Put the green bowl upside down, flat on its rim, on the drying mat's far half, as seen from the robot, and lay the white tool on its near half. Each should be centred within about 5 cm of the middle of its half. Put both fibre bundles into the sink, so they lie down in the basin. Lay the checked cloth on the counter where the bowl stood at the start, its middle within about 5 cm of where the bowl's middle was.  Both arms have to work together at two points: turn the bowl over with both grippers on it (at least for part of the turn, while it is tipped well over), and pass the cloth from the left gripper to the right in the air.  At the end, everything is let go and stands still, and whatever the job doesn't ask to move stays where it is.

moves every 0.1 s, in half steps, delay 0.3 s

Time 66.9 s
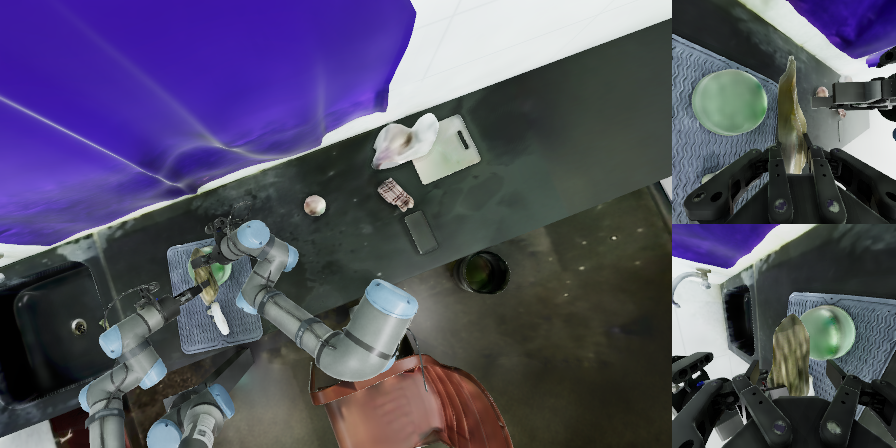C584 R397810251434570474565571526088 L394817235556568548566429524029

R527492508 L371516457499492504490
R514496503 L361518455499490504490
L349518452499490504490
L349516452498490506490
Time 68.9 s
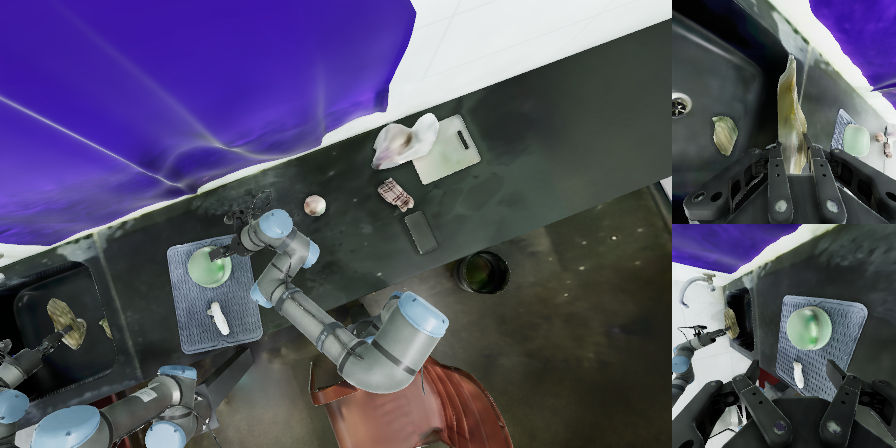C584 R412802256434570475565571526088 L271833194532577556564439547029

L407618468499494502490
L424632475
L453648484
L466652489
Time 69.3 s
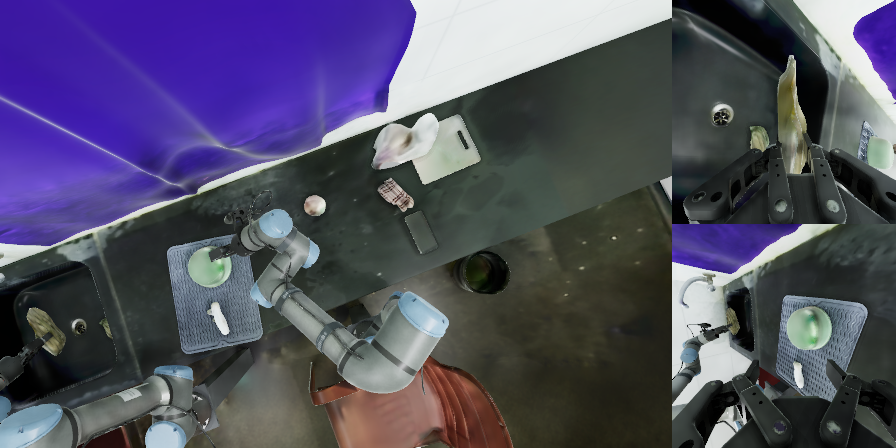C584 R412802256434570475565571526088 L248847186527578556563441551029

L478652491
L478650491
L481622493
L487596495
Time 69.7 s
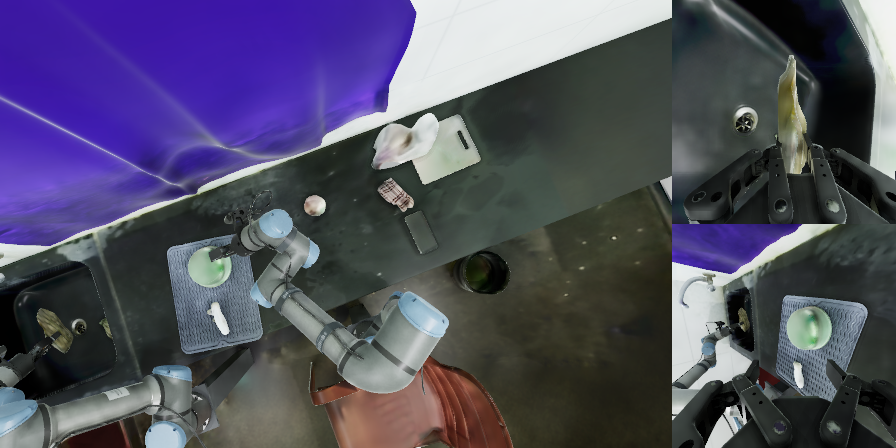C584 R412802256434570475565571526088 L239874183527578556562441552029

L493562497
L496548499
L498524499499500502524
L498512499499500502524
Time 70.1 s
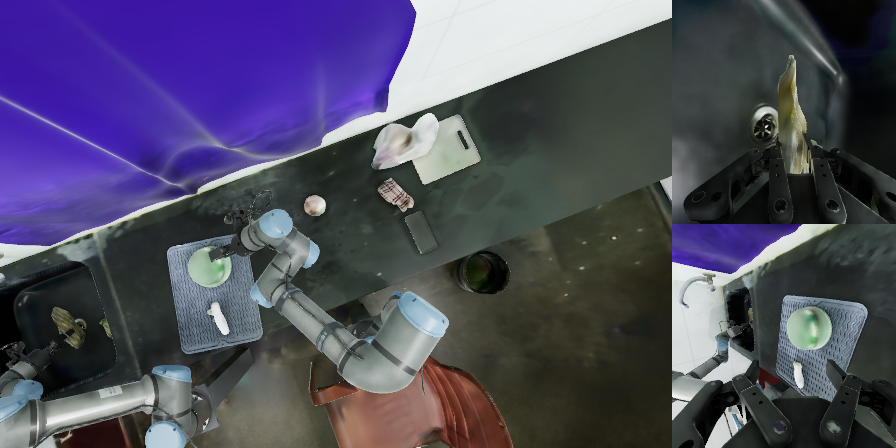C584 R412802256434570475565571526088 L236895182527578556562441552029

L500504500499500502524
L499502502500500500516
hold
hold
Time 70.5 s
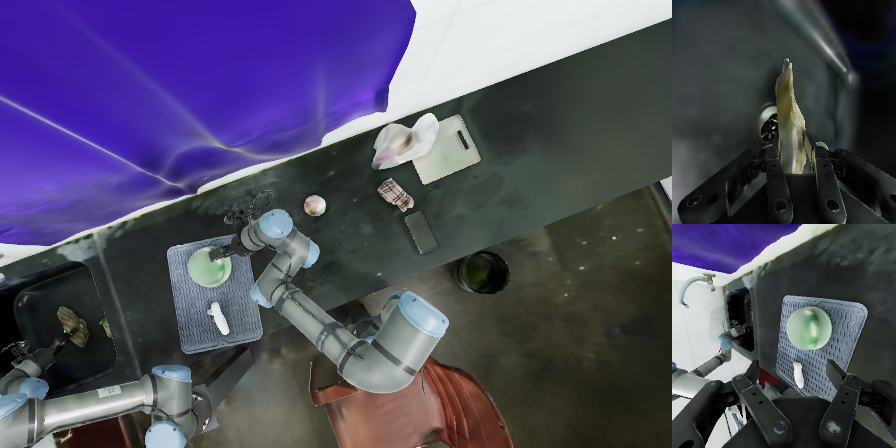C584 R412802256434570475565571526088 L235899182526579556562442552043

hold
hold
L496490494
L494480487
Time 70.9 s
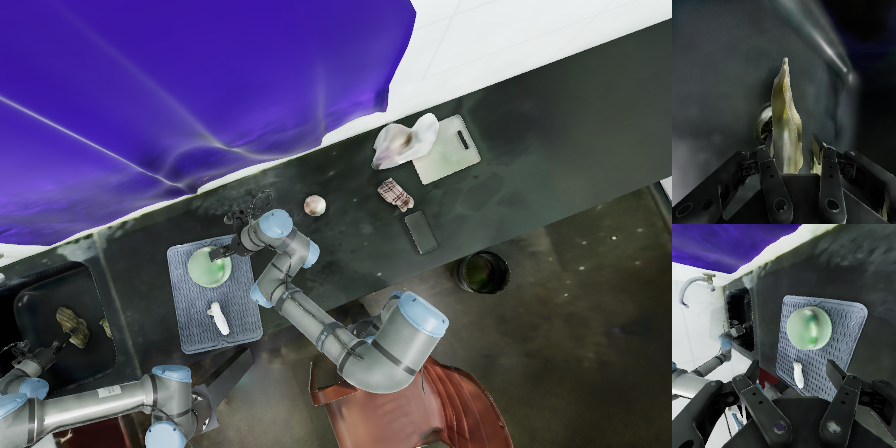C584 R412802256434570475565571526088 L235900182526579556562442552053

L488450470
L482426459
L488392465
L500372478
L513358494
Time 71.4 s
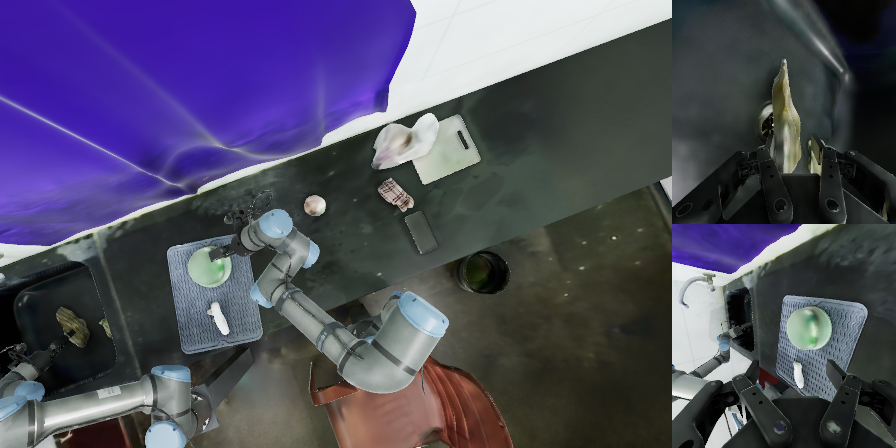C584 R412802256434570475565571526088 L235895179527578556562441552053

L519360501
L519376507
L519390507
L513424505
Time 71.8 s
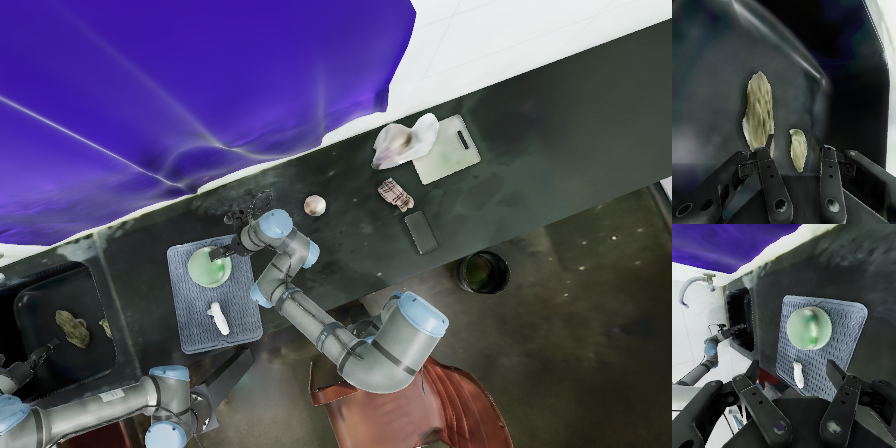C584 R412802256434570475565571526088 L235872175526578556562442552053

L507446503
L501478503
L499488502
hold
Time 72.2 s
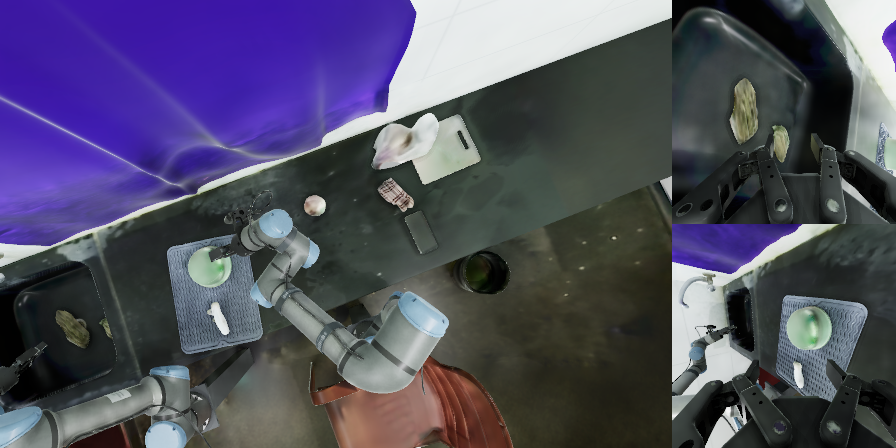C584 R412802256434570475565571526088 L238854177527578556562442552053

hold
hold
hold
hold
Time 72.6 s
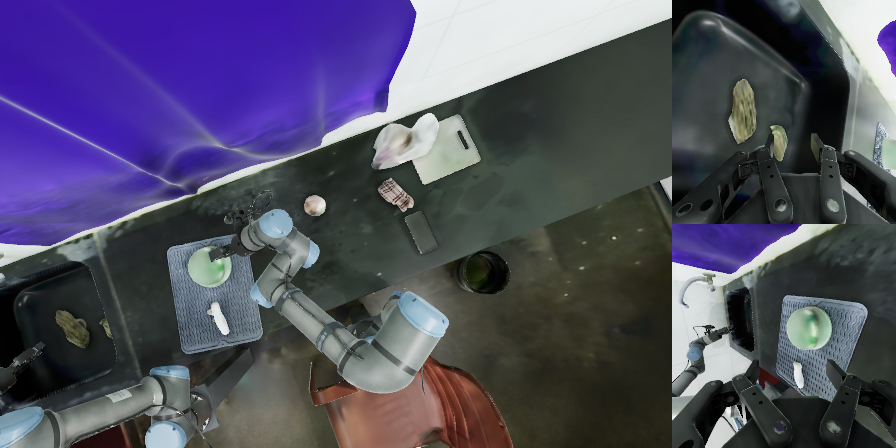C584 R412802256434570475565571526088 L238852177526579556562442552053

hold
hold
hold
hold
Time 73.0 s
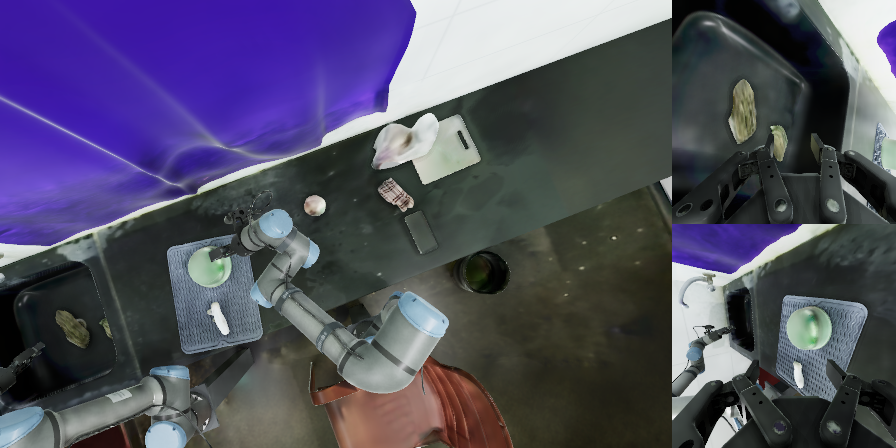C584 R412802256434570475565571526088 L238852177526579556562442552053

hold
hold
hold
hold
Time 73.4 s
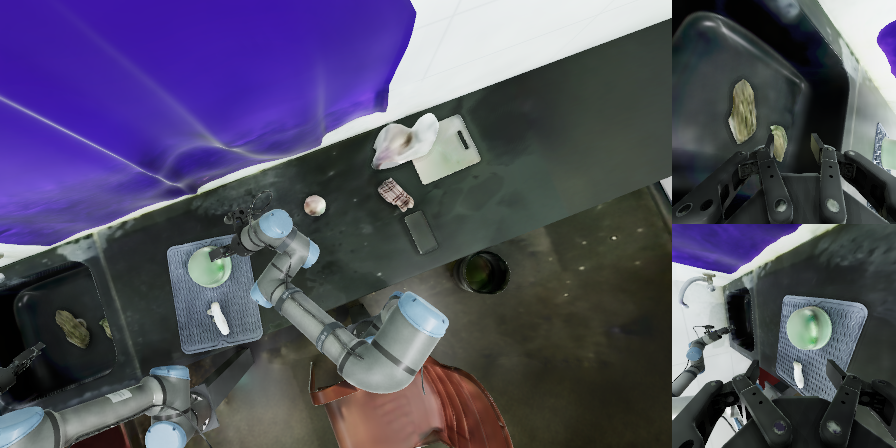C584 R412802256434570475565571526088 L238852177526579556562442552053

done
